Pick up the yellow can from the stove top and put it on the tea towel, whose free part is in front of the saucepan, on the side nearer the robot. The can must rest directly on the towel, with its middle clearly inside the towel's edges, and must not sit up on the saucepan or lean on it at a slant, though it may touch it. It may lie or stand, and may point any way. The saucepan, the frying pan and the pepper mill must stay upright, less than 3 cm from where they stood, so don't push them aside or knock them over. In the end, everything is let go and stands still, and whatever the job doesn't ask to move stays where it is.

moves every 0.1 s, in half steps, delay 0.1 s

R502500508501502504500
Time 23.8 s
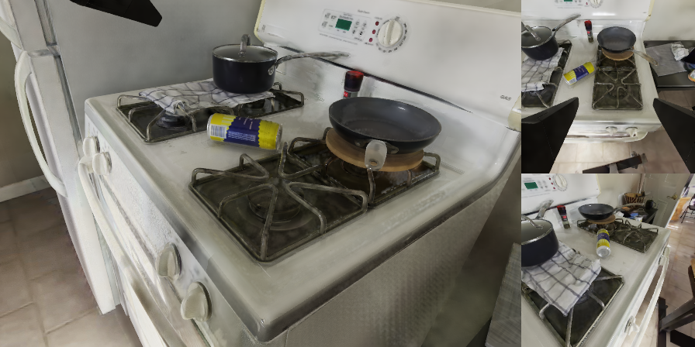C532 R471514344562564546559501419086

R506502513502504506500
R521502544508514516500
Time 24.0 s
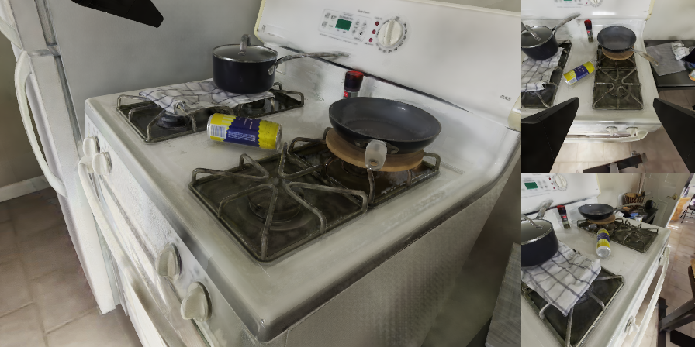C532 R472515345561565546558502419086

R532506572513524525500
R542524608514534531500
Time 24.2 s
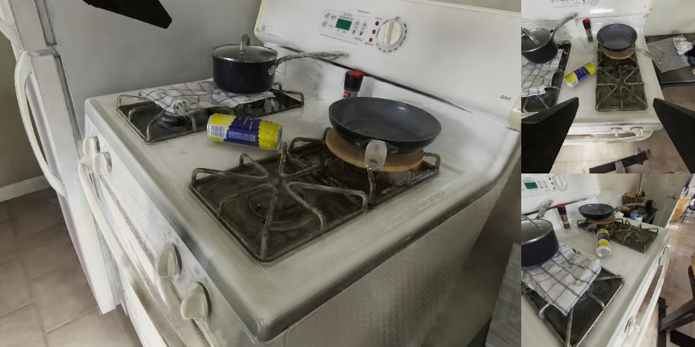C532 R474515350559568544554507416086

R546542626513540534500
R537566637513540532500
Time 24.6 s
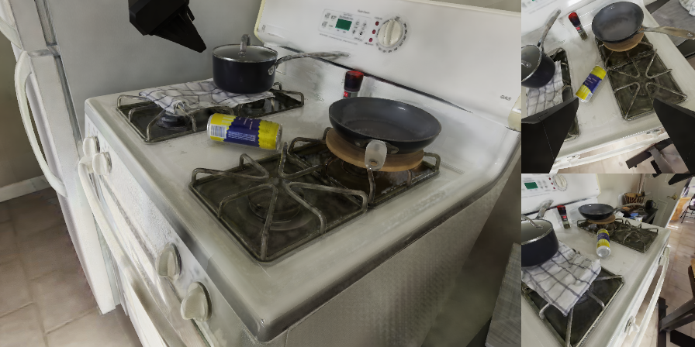C532 R481526375554577534526523406086

R511602625508536516500
R501604607506532513500
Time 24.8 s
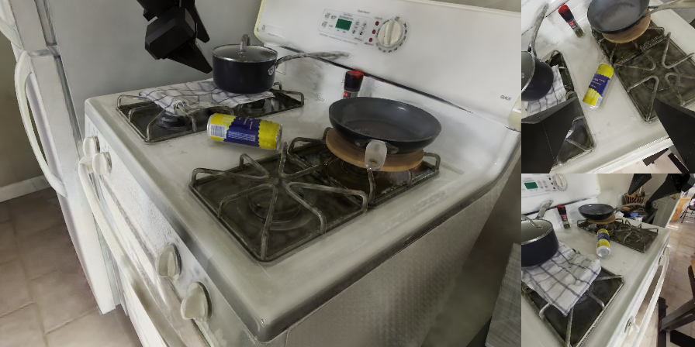C532 R483536388554579529512527404086

R496600592507530508500
R492586572506524504500
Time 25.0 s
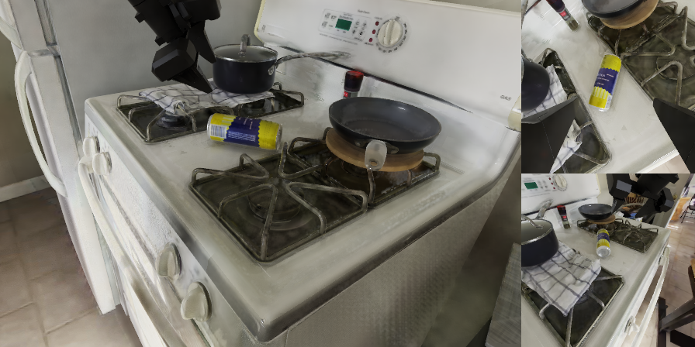C532 R482547399554581524500528404086

R493574557505518503500
R495552537505512503500
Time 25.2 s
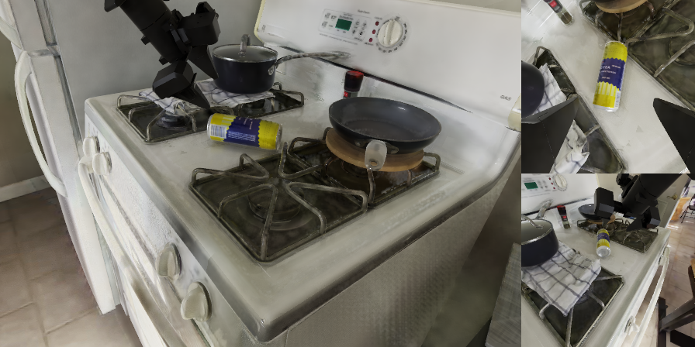C532 R481556405554581521492529405086

R495538525503510501500
R498518513
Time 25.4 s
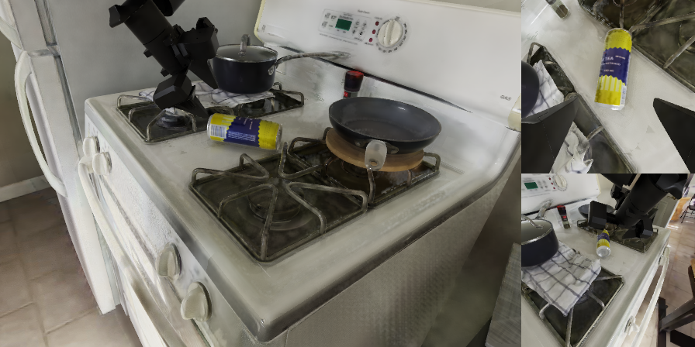C532 R481562408555582519489530405086

R500506506
hold
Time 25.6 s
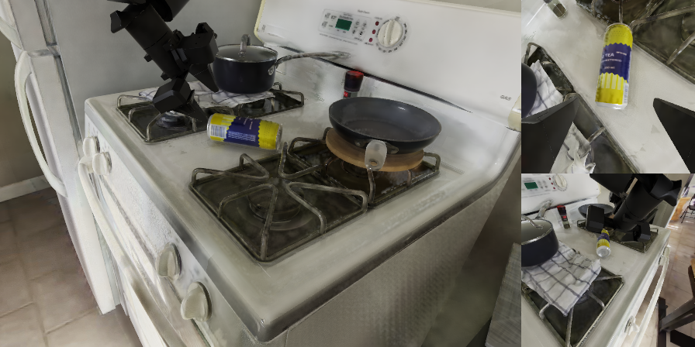C532 R480563410555581518487530406086

hold
hold
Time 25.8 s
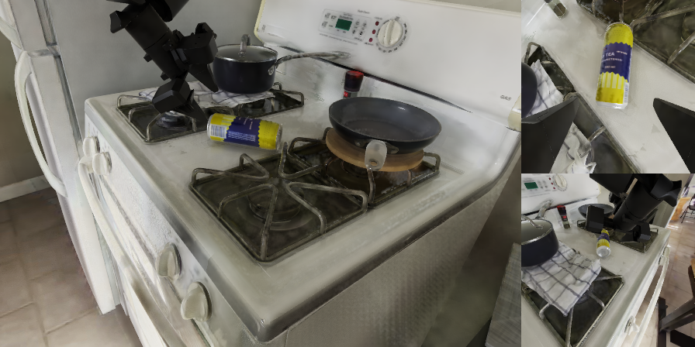C532 R480563410555581519487531406086

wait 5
R508510504
R513520506
R528538510
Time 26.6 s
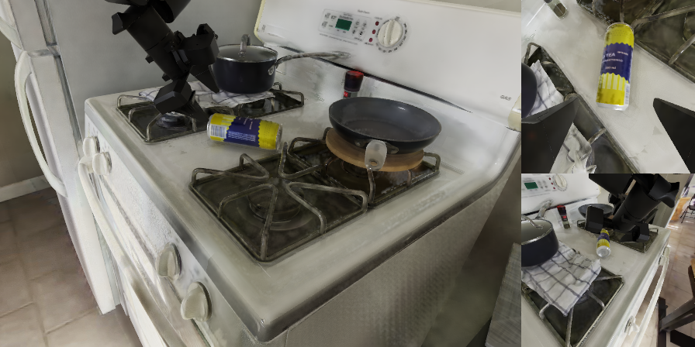C532 R481564410555581519487531406086

R539552515
R539552515
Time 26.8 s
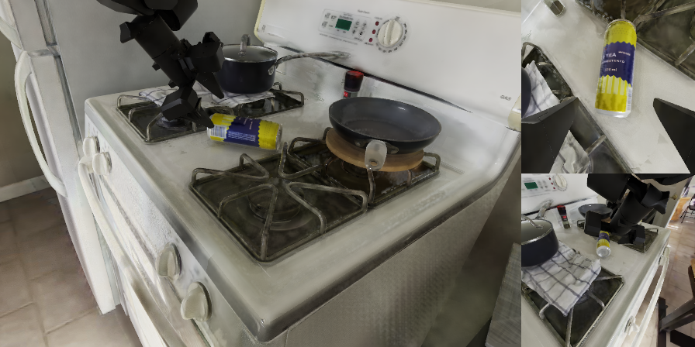C532 R484569411555581519487531406086

R533546510
R524532509
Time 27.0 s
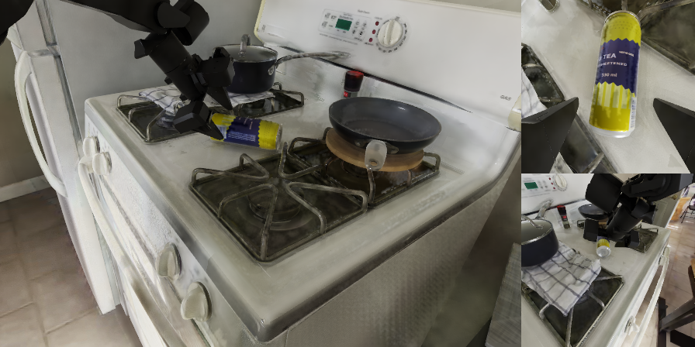C532 R488574412555581518486530406086

R517524507
R509514503
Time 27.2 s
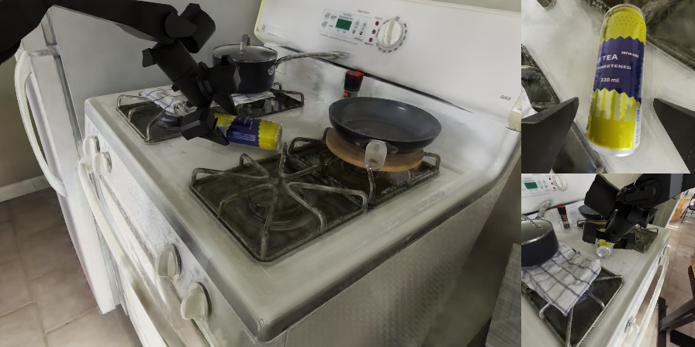C532 R490578413555581518486530406086

R506506500
hold
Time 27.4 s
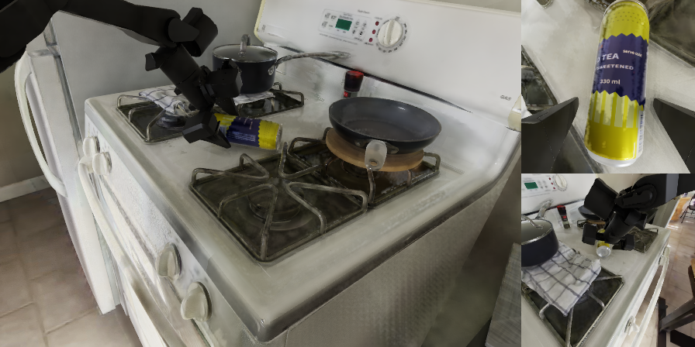C532 R491579413555581518487530406086

hold
hold
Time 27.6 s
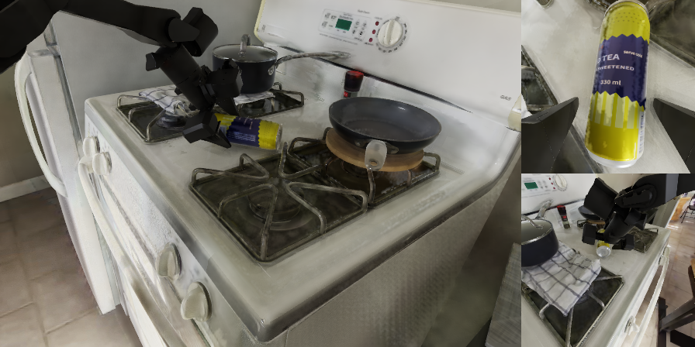C532 R491579413555581518487530406086

hold
R500500500499500498460
R500502500499500498460
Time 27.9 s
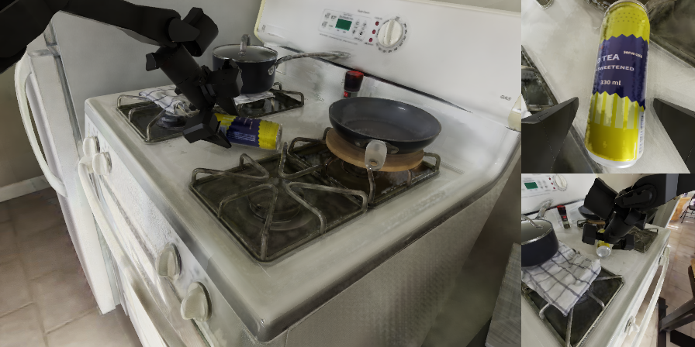C532 R491579413555581519487531406079

R500500500500500500471
R500502500500500500487
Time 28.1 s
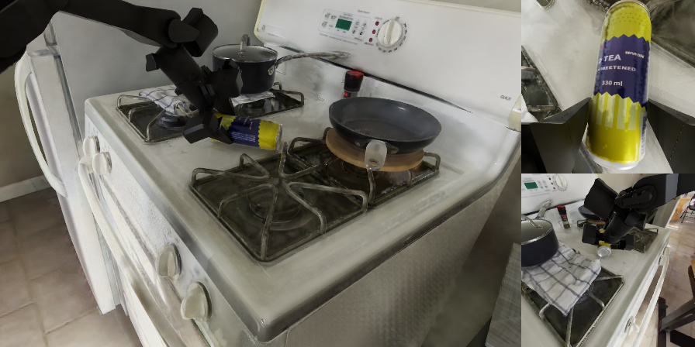C532 R491579413556581519487531406056

R500500500500500500488
R498502501500500500488
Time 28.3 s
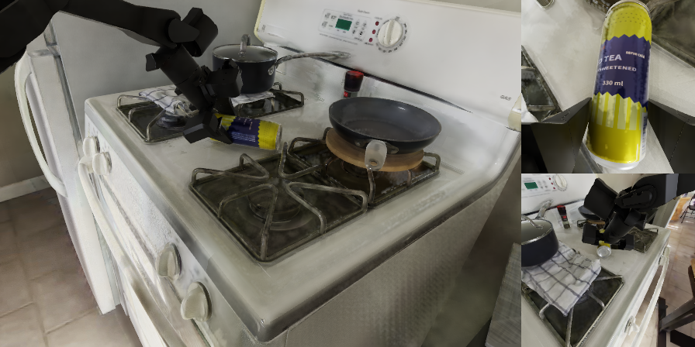C532 R491579413556581519487531406055

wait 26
R497494499
R495488497
R483458499500496500490
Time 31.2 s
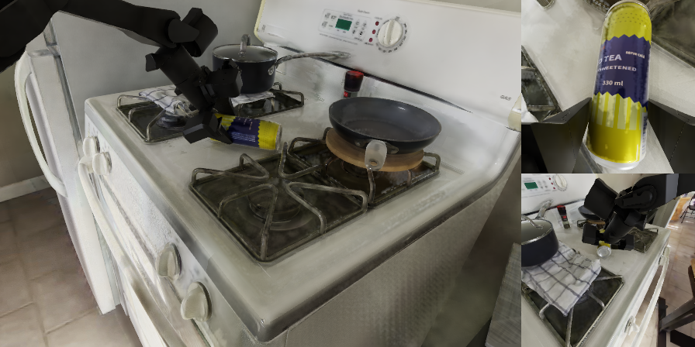C532 R491579413556581518487530406055

R473426501503492501490
R449408523506478500490
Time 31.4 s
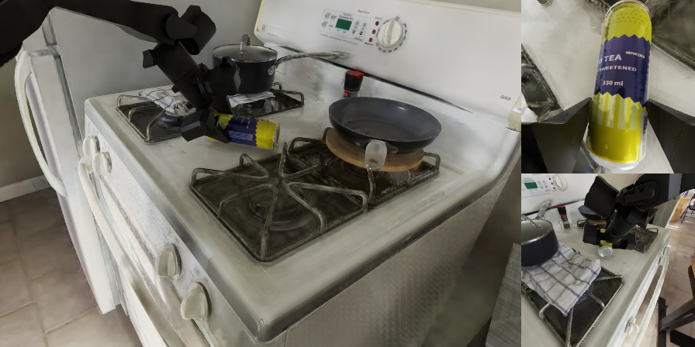C532 R489576412554582518488529405055

R428406545509466501490
R411430563509458501490
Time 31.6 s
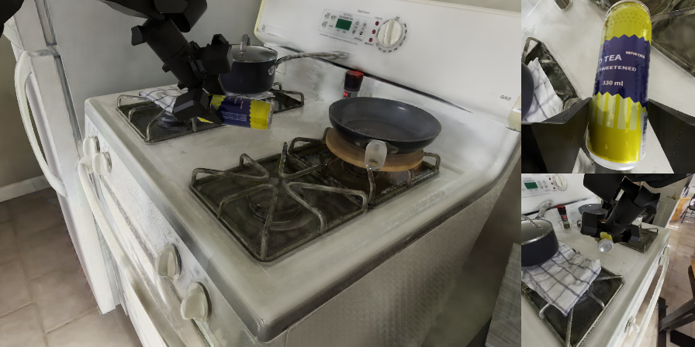C532 R484566416552582525495532405055

R404444572511456501490
R406462573511454501490
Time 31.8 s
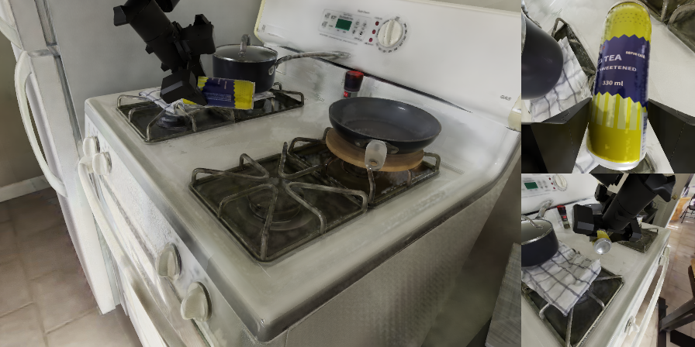C532 R474561422546582535509534407055

R409472574511454501490
R414480570510458499490
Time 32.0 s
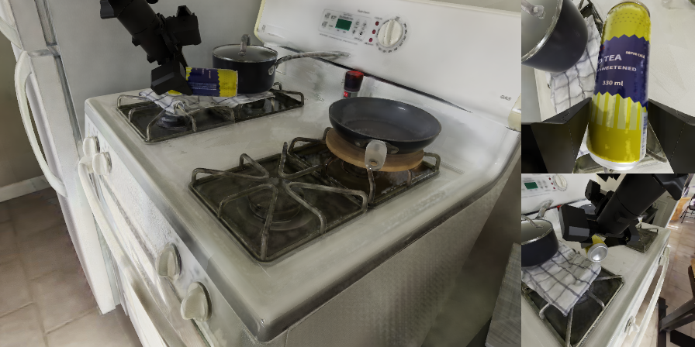C532 R464558430539581544524537410055

R418488565510462499490
R435500551508470498490
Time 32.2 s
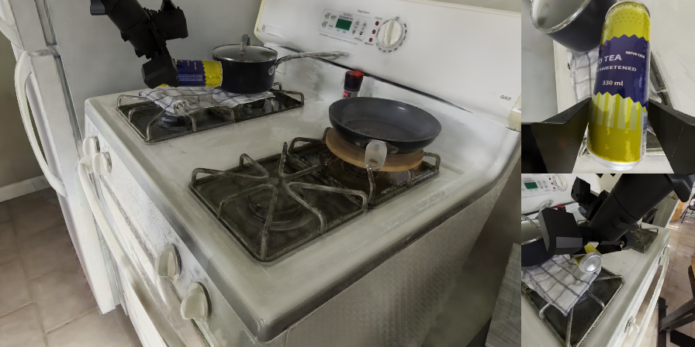C532 R455557437532579552536540416055

R445504543508476498490
R470508529506484498490
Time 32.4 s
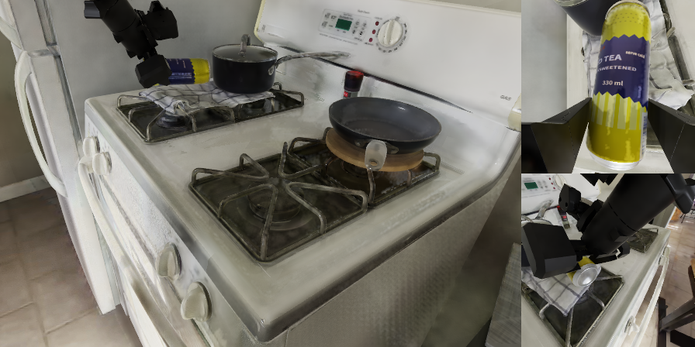C532 R449559442527578556544542421055

R483510520504490499490
R493506511
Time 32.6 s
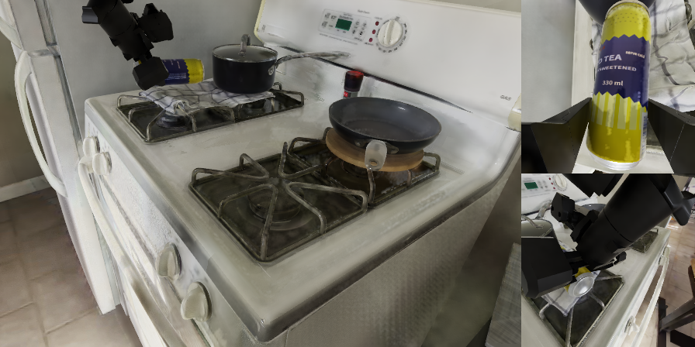C532 R446560444524577559548543424055

R497500505
R501494502
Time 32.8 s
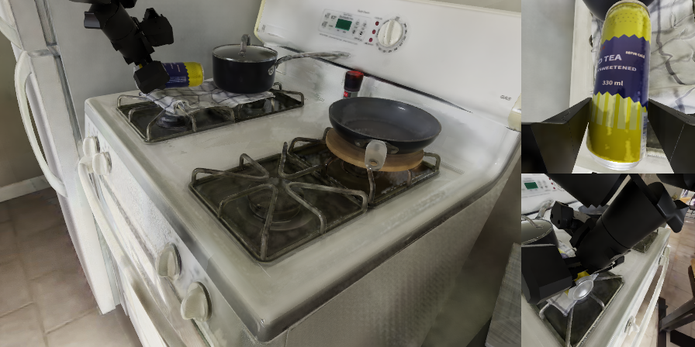C532 R445562445523578559549543424055

R501490502
R501490502
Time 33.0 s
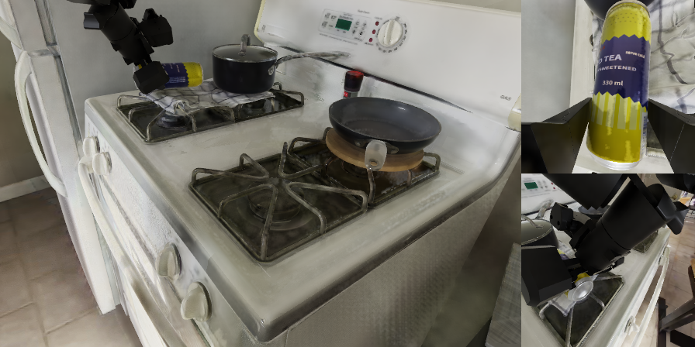C532 R445562445523578559549543424055

R501490502
R503492501
